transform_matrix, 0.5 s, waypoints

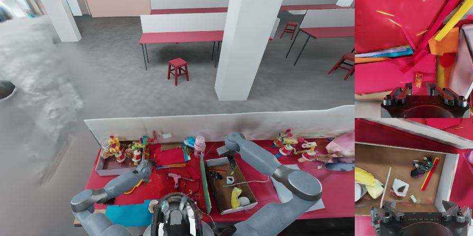R 483 -358 225, 8 -13 -99, 96 27 5, 94. L 627 196 61, 69 -6 -72, 9 100 1, 29. Camera -71 -9 1245, 71 0 -71, -3 -100 -2
right matrix: -0.262 0.962 0.084 0.483 0.954 0.271 -0.125 -0.358 -0.143 0.047 -0.989 0.225; gripper: 0.094
left matrix: -0.716 0.093 0.691 0.627 0.071 0.996 -0.060 0.196 -0.694 0.006 -0.720 0.061; gripper: 0.029

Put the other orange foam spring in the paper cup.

right matrix: -0.263 0.961 0.080 0.483 0.954 0.272 -0.124 -0.357 -0.141 0.043 -0.989 0.225
left matrix: -0.717 0.092 0.691 0.665 0.071 0.996 -0.059 0.195 -0.693 0.007 -0.720 0.021; gripper: 0.027
